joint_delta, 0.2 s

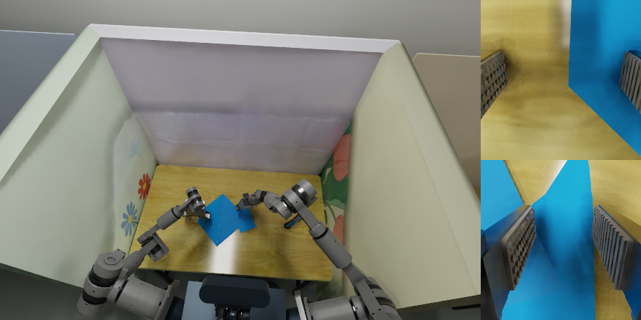R joints -137 -111 -76 89 55 19 -29, 479 -2 37, 24 16 -96, 37 -93 -6, 39. L joints 43 99 -64 -89 -30 120 -57, 404 241 9, 1 5 -100, 0 -100 -5, 71. Camera -82 -10 1306, 56 4 -83, 8 -100 1

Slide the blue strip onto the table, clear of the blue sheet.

R503502503503507496420501 L509498499496499498501499
